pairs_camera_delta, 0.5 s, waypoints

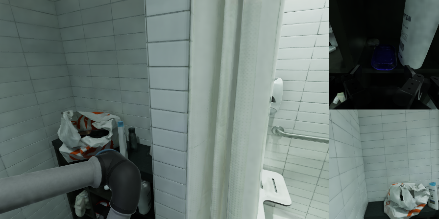R -218 525 826, 41 8 91, 90 11 -42, 77. Camera 798, -2 -95 -31

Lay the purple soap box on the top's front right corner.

position x=+27 y=+8 z=+64 rotation rx=+0.0 ry=+0.0 rz=+0.0 grip=-1
